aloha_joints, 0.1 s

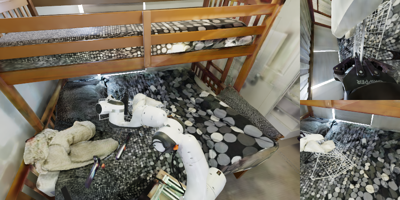R joints 74 38 19 -71 -72 103 0, 758 -252 379, 11 -83 -54, -27 50 -82, 8. Camera 73 351 1192, 45 -60 -66, -81 -59 -2
[1.284, 0.666, 0.335, -1.243, -1.265, 1.795, 0.006, 0.09]

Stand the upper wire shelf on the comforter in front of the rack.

[1.292, 0.675, 0.316, -1.207, -1.296, 1.782, 0.021, 0.00]
